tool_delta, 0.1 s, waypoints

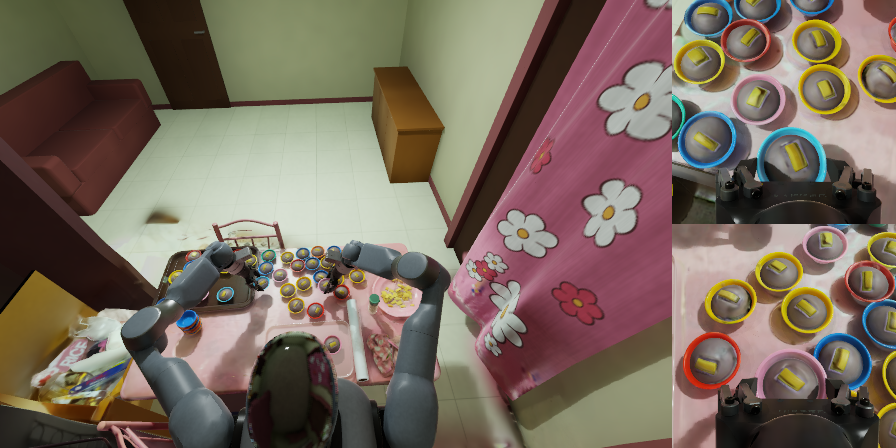R -64 1140 657, -41 91 4, 11 1 99, 70. L -360 1136 670, 32 94 12, 35 0 -94, 74. Camera 1206, -1 74 67, 100 2 0

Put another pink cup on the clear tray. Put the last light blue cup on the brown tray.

R508500486499500501497 L505500487500500501498
